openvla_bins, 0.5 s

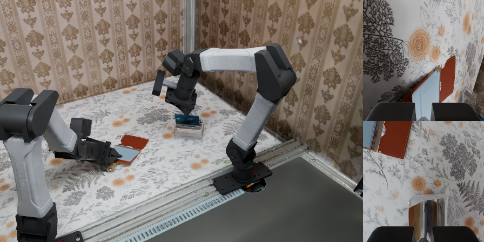R 21 -27 1195, -27 57 78, 13 -78 61, 0. L -213 120 1165, 33 14 93, 26 -96 5, 0. Camera 762, 0 -84 -55

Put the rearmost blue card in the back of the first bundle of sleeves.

128 128 129 129 127 128 0 128 128 128 128 128 128 0
